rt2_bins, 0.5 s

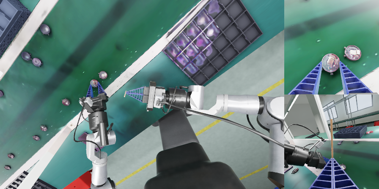R 338 104 170, 49 87 4, 85 -46 -26, 2. L 389 289 14, 76 -8 -64, -10 -100 1, 41. Camera 536 -40 706, -39 16 -91, -38 -93 0

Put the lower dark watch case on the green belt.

0 128 128 128 128 128 128 255 129 129 123 129 128 132 123
